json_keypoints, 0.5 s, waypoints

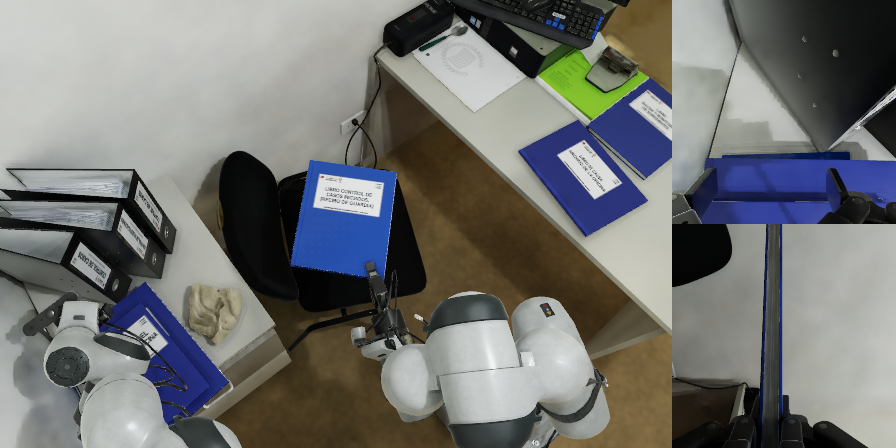R 402 -200 135, 93 -35 5, -4 4 100, 17. L 700 417 118, 53 6 -85, 10 -100 0, 89. Camera 137 105 1358, 31 -23 -92, -60 -80 0
{"right": {"points": [290.2, -157.8, 129.3, 403.1, -200.7, 116.9, 401.7, -199.1, 153.6]}, "left": {"points": [636.3, 409.9, 220.1, 705.2, 362.2, 118.2, 694.3, 471.0, 118.6]}}

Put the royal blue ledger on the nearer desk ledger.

{"right": {"points": [264.2, -319.4, 95.6, 345.8, -407.8, 90.2, 345.4, -407.0, 110.3]}, "left": {"points": [636.0, 409.9, 220.0, 704.9, 362.1, 118.1, 694.0, 471.0, 118.5]}}
